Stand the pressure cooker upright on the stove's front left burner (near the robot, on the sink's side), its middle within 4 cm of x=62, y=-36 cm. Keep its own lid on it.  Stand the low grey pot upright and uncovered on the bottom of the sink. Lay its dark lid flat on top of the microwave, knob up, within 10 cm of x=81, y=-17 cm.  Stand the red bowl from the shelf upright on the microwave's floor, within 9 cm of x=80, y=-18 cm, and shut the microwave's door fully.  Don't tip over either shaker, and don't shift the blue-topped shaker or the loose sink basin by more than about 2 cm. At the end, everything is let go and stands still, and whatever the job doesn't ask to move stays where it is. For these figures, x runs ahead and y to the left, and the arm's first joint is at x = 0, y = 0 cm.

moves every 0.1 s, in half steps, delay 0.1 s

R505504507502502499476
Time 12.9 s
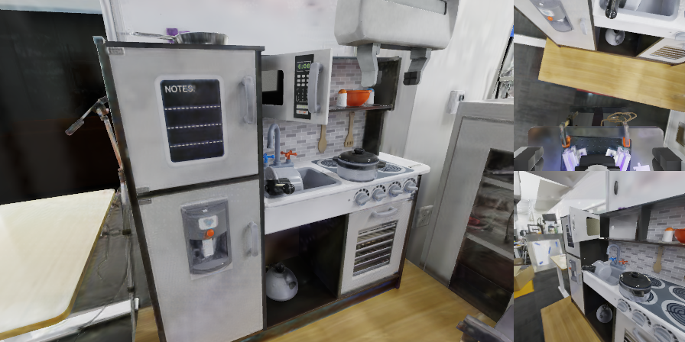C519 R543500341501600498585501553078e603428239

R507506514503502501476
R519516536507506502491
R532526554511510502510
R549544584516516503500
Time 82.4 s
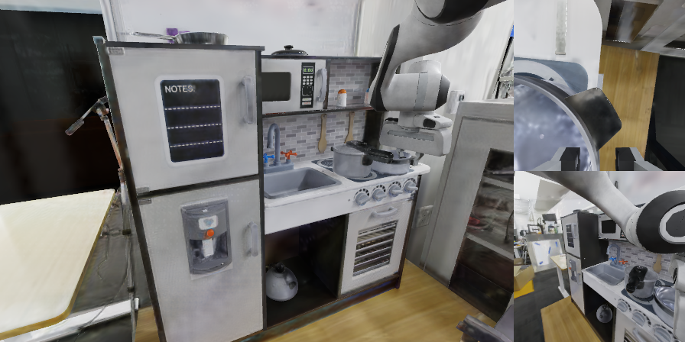C519 R616561442500600500546500411025e574461341

R497496499
R497496499
hold
hold
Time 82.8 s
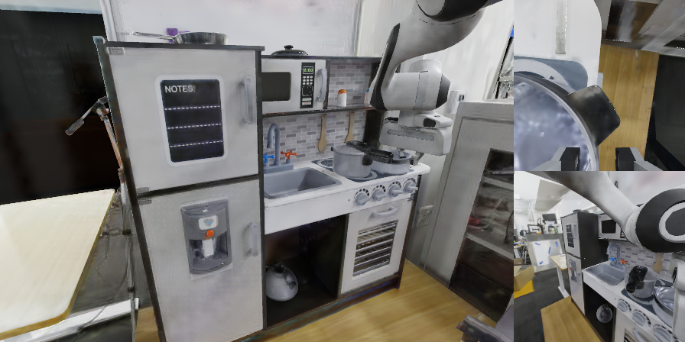C519 R615560442500600500546500411025e574461341

hold
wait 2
R501502502500500500494
R501502502500500500494
R501502502500500500494
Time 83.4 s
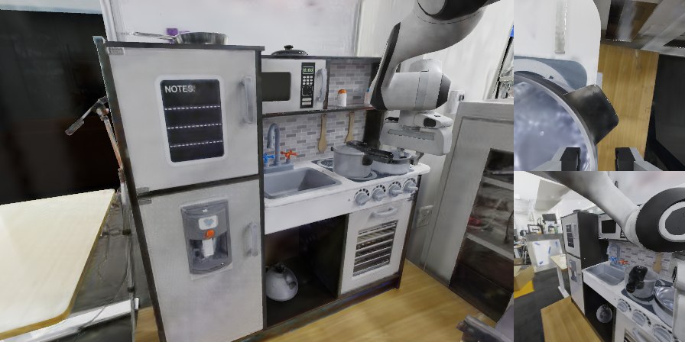C519 R615560441499600500546500411018e574460341

R501502502500500500493
R501502502500500500491
R501502502500500500494
R501502502500500500495
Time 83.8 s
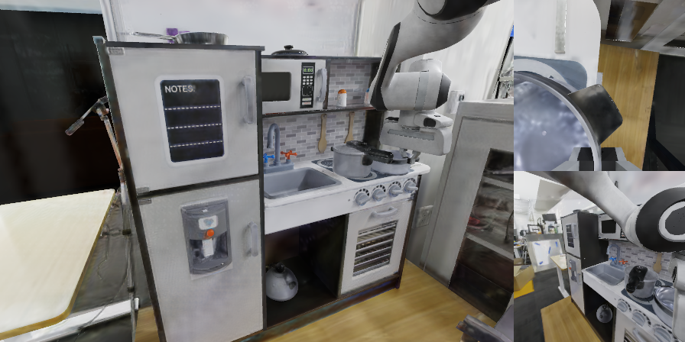C519 R615560442499600500546500411004e574460341

R501502502500500500495
R501502502500500500495
R510496503500500500504
R517492505
R525472506
R532454506
R526420508
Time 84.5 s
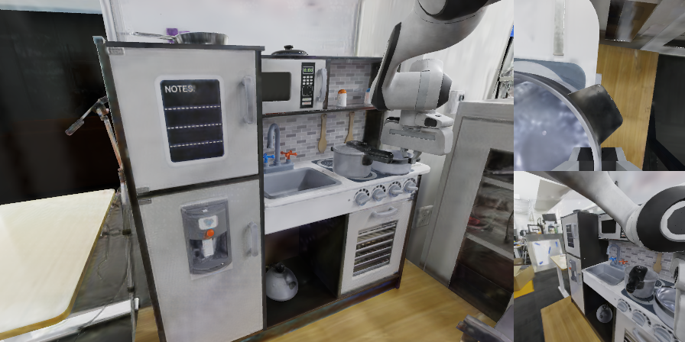C519 R616560441499600500546500411005e574460340

R515394507
R506364504
R499346503
R484344497501494496500
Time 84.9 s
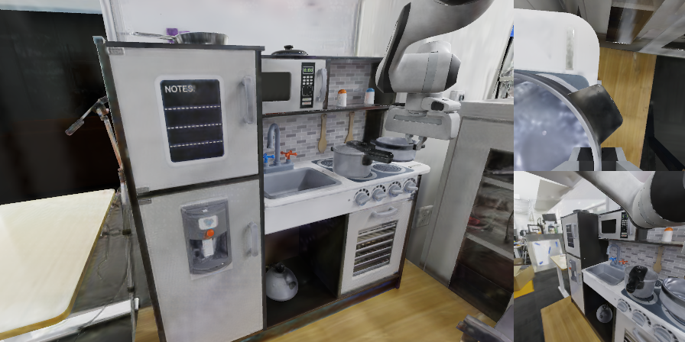C519 R618544443497600500547501412005e576454337

R470352494500492494500
R436386482500480494500
R410418475498470494500
R383460465497458492500
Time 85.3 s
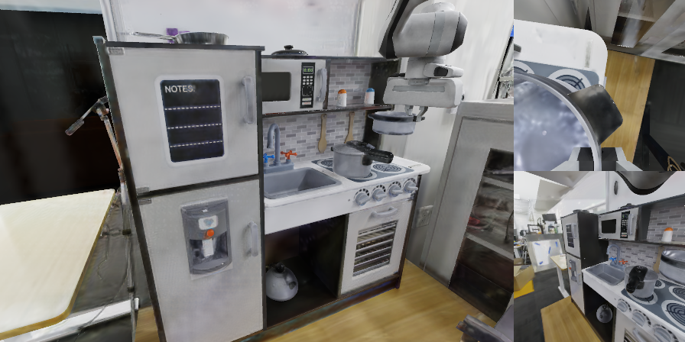C519 R611524442497600501555502416005e575446330

R367488456498448494500
R351506447499440496500
R343512446501434496500
R339512443503432497500
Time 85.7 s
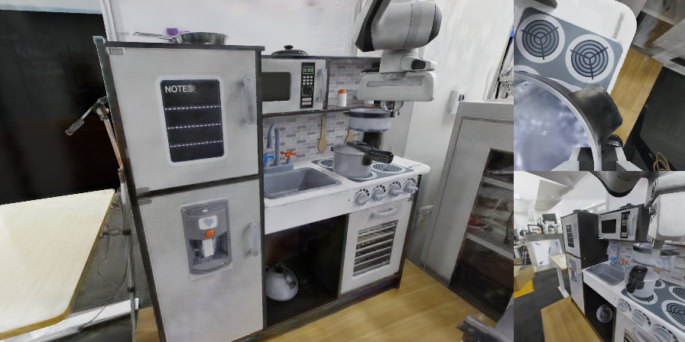C519 R588524437499600498576500435004e569441324

R339510443503432497500
R352518453504440499500
R366528463506450498500
R390548482505464496500
